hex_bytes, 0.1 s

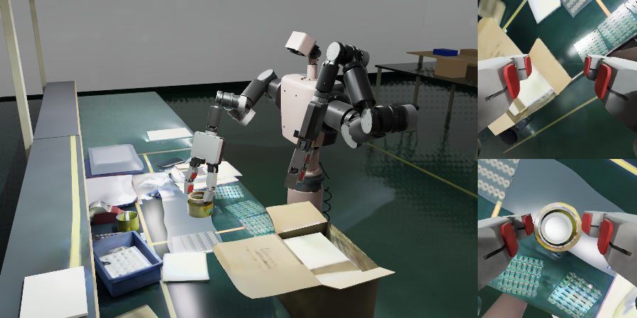R -173 781 1688, -22 95 -23, -74 0 68, 89. L 177 551 1297, -26 96 -10, 36 19 91, 106. Camera 865, 0 34 94, 100 0 0

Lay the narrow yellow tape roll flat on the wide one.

8108057F07FE7FD7F8293800800800800800800000
